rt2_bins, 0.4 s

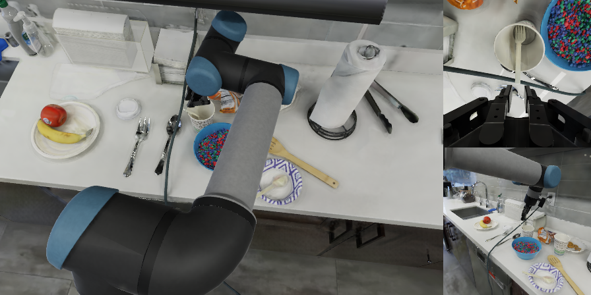R 694 10 193, -1 37 -93, -94 -31 -12, 18. Camera 142 -74 950, 46 0 -89, 0 -100 0

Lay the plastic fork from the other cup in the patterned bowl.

0 128 134 112 128 128 127 201
